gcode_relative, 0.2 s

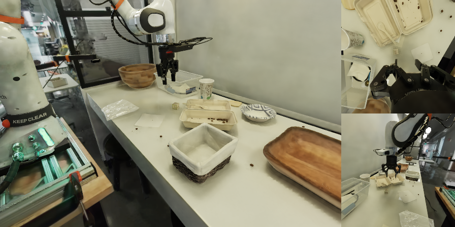R 555 -65 165, -1 -5 -100, -99 -16 1, 65. Camera 19 -688 405, 58 68 -46, 74 -67 -5

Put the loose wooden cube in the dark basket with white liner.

G91 G1 X7.4 Y-1.6 Z-10.5 A0.4 B0.2 C1.7 S65.4
